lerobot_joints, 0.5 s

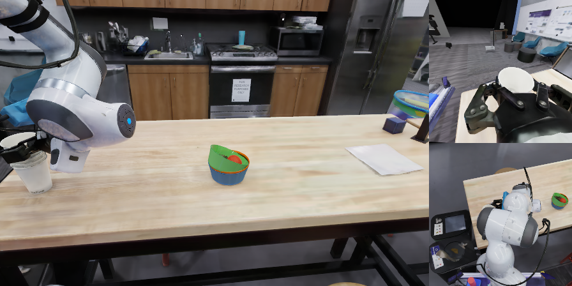R joints -36 -2 14 -145 68 97 31, 424 74 134, 14 93 -33, 99 -14 3, 78. Camera -65 -459 459, 87 8 -49, 11 -99 2
{"j1.pos": -36.3, "j2.pos": -2.3, "j3.pos": 13.5, "j4.pos": -145.3, "j5.pos": 68.3, "j6.pos": 97.5, "j7.pos": 31.5, "grip.pos": 89}

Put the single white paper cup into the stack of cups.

{"j1.pos": -36.2, "j2.pos": -0.5, "j3.pos": 13.8, "j4.pos": -144.7, "j5.pos": 68.6, "j6.pos": 97.8, "j7.pos": 29.8, "grip.pos": 88}
